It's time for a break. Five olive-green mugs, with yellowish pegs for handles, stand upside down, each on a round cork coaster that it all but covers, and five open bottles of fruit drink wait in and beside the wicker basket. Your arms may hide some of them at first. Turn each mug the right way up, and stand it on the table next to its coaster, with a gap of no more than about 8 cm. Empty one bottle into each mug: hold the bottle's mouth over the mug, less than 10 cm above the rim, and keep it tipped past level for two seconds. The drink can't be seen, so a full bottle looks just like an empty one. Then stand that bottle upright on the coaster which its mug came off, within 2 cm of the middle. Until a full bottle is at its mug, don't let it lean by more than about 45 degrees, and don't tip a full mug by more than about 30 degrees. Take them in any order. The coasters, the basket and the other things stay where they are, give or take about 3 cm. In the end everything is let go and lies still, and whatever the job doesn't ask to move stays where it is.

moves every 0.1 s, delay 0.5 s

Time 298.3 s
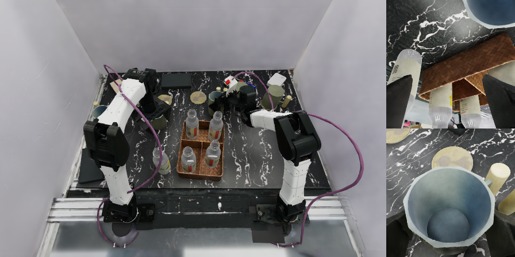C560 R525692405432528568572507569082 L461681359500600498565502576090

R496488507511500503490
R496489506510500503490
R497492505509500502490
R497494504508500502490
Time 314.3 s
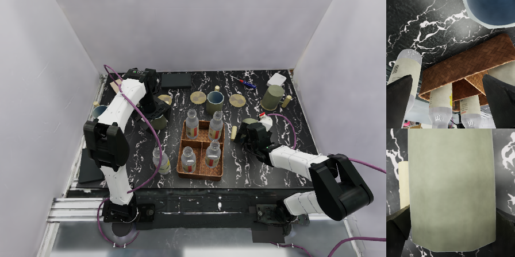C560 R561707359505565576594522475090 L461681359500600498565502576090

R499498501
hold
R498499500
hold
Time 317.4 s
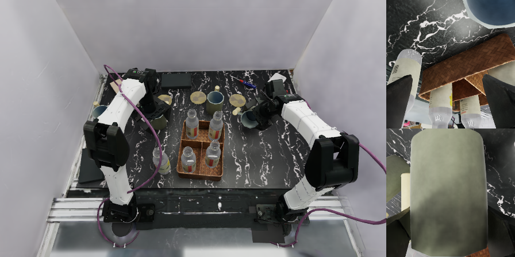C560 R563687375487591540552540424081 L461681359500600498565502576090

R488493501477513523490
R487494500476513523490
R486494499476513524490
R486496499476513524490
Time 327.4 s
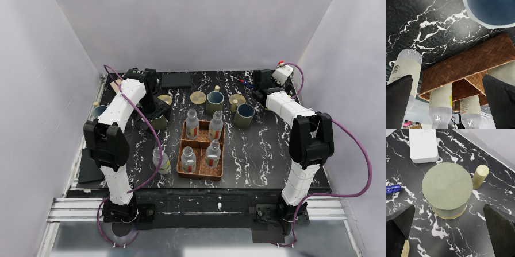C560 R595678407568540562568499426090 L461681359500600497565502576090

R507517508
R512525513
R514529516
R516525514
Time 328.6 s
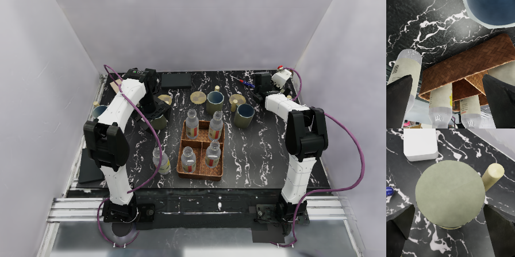C560 R599689412567541562568500427090 L461681359500600497565502576090

R509505507
R508503506
R506500505
R505497505
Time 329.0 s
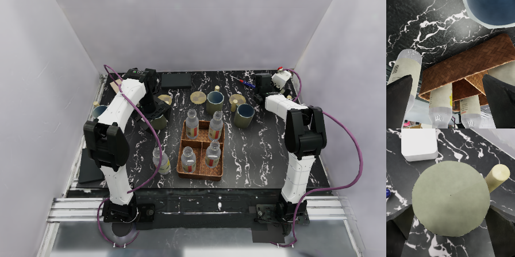C560 R600692413567541562568500427090 L461681359500600497565502576090

R504496505
R504497504
R504497504
R504497503
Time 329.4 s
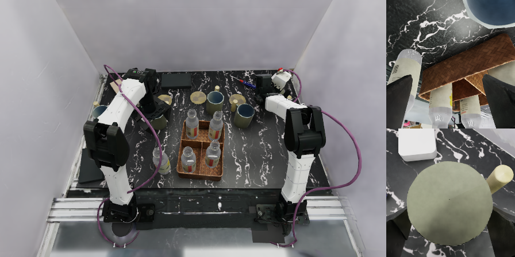C560 R601694414567542562568499427090 L461681359500600497565502576090

R503498502
R501499501
hold
hold
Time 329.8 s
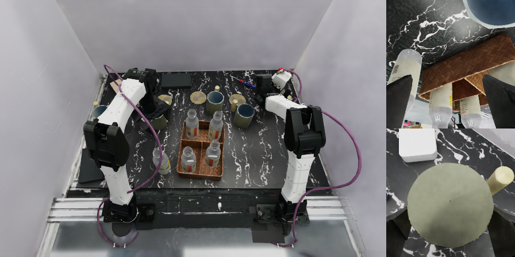C560 R601694414567541562568499427090 L461681359500600497565502576090

hold
hold
R499501500500500500460
R499501500500500500460
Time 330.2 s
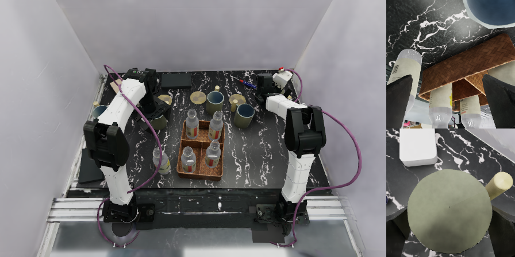C560 R602693415567540563568500427090 L461681359500600497565502576090

R500501500500500500460
R500501500500500500460
R499501500500500500460
R499501500500500500460
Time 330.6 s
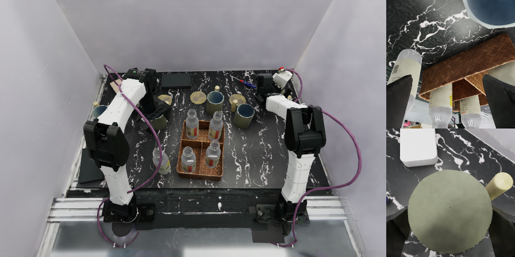C560 R602693415567540563568500427080 L461681359500600497565502576090

R499490500
R500479500
R500467497496498500490
R500457495494496500490
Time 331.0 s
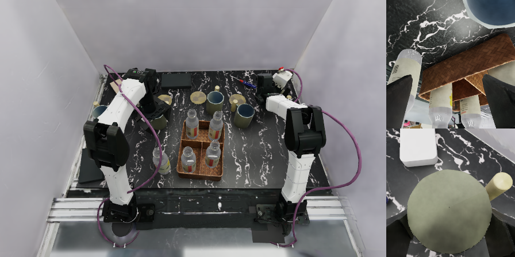C560 R602693415567540563568500427079 L461681359500600497565502576090

R501457487488492500490
R503460479484489500490
R504463471480487501490
R504465468479486501490
R503468468479485501490
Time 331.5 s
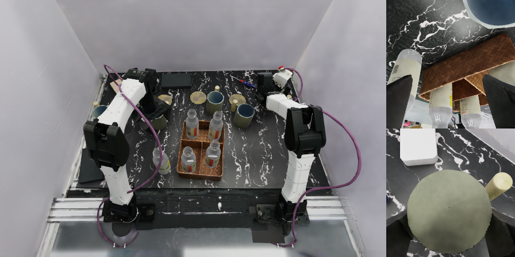C560 R602691416566543562570497428079 L461681359500600497565502576090

R501473466478484501490
R501476465477484502490
R501478464476484502490
R501478464477484502490
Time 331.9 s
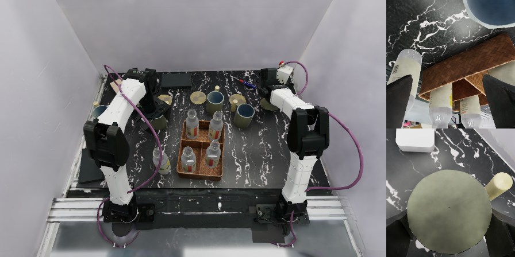C560 R602688411559556559577484438079 L461681359500600497565502576090

R501480463477484501490
R501484461476484501490
R501486460475484501490
R501488461475485502490
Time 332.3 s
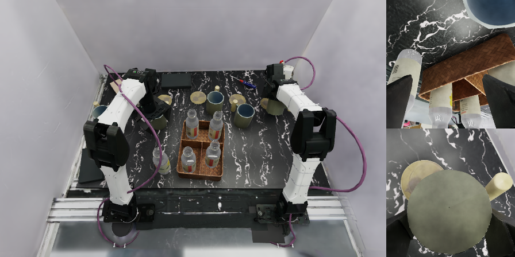C560 R603688403550570551585473454079 L461681359500600497565502576090

R502492461474485502490
R502498460472485502490
R502506458470485502490
R502510457469484502490
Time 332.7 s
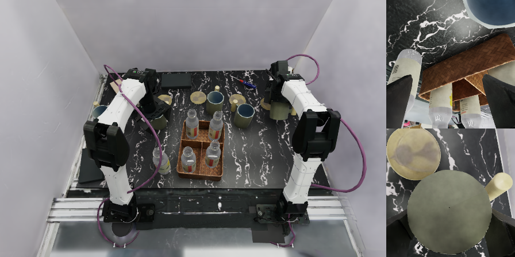C560 R603687396542581541591467474079 L461681359500600497565502576090

R502510456468484502490
R502507457469485502490
R503505458470485502490
R503506457469485502490
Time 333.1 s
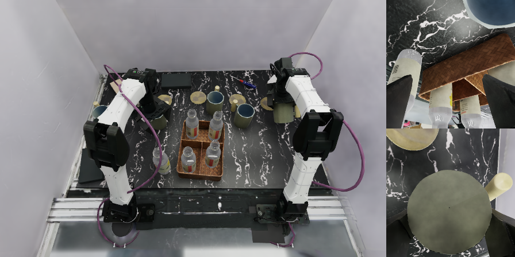C560 R603686389535589528593465493079 L461681359500600497565502576090

R503506456469485502490
R503508458469485502490
R503509458468485502490
R502512462471487502490
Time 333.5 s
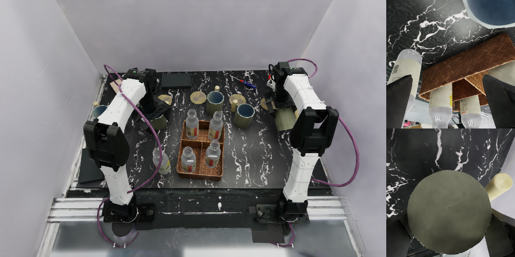C560 R603691381531595510593468515079 L461681359500600497565502576090

R502515466473488502490
R501516472480491501490
R500516475484494501490
R500513477488497500490
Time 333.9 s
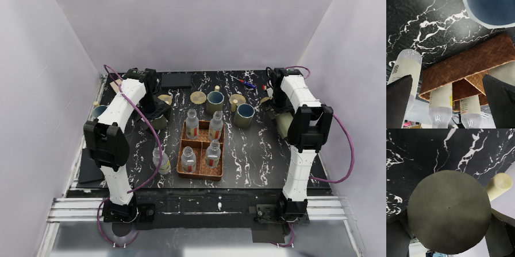C560 R604697374530595491590475535079 L461681359500600497565502576090

R500512480490498500490
R500508482492499500514
R499506483492499500513
R499505484493500500512
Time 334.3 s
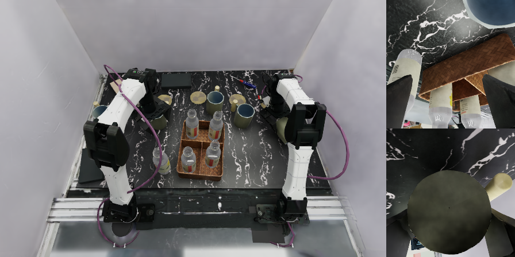C560 R604704370530593480587482545079 L461681359500600497565502576090

R498502484492500500500
R499501482492500500500
R499501481491500500500
R499500482492500500500
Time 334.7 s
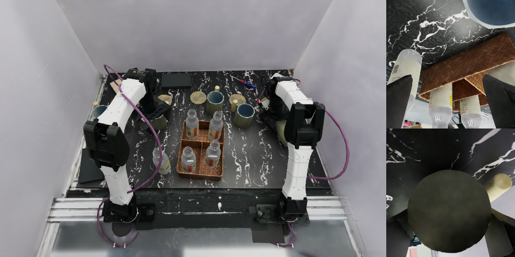C560 R605706369530593478587483547088 L461681359500600497565502576090

R499496486500499502500
R499493491509498504500
R500490495519496506500
R500481509530495508500
